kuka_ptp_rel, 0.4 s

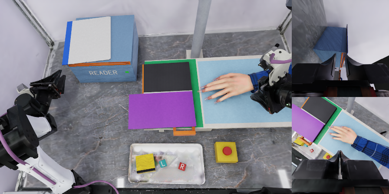R joints -1 66 71 -52 -29 -27, 285 -239 256, 61 47 -64, 62 -79 0, 0. L joints 34 110 37 67 33 -89, 429 446 130, 100 1 -9, 9 5 99, 28. Camera -4 4 835, 43 11 -89, 6 -99 -10

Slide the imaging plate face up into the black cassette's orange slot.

L: PTP_REL {A1 0.26, A2 -0.19, A3 -0.10, A4 -0.18, A5 -0.33, A6 -0.09}
L: GRIP(27.9)
